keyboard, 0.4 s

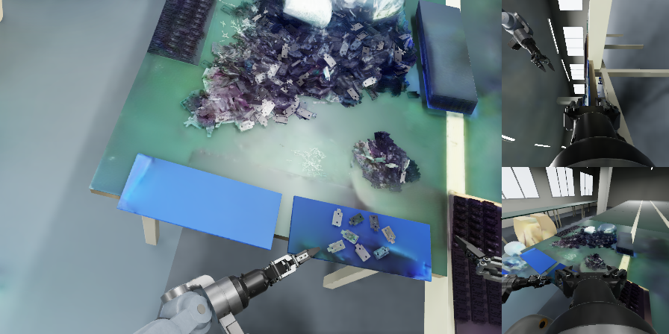R 528 626 200, -28 57 77, 94 -1 35, 103. L 297 850 194, 88 0 47, 0 100 0, 39. Camera 853, 17 90 41, 98 -19 0

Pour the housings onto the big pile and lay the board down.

L> d1 r11 x39
